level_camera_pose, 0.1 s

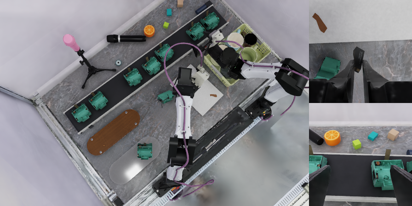R 205 1206 548, -63 4 78, 78 -1 63, 82. L 157 1288 302, 35 89 28, 69 -4 -72, 9. Camera 1402, 0 98 19, 100 0 0
R551801387437504578578499563082 L539822325535589528569496428009

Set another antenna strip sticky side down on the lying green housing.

R551801387437504578578499563083 L535820328522589540588500452007
